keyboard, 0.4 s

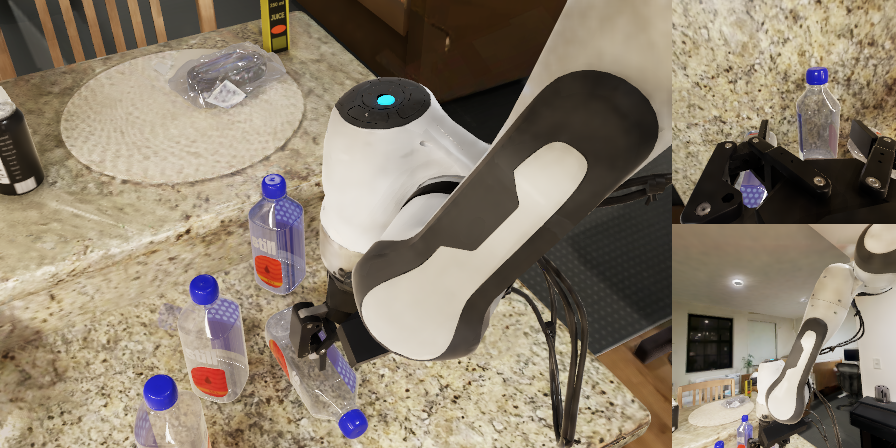R 24 626 485, -2 99 10, -91 2 -40, 87. Camera 741, 0 67 74, 100 0 0

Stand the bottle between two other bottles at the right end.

> d11 r79 w70 k4 e13
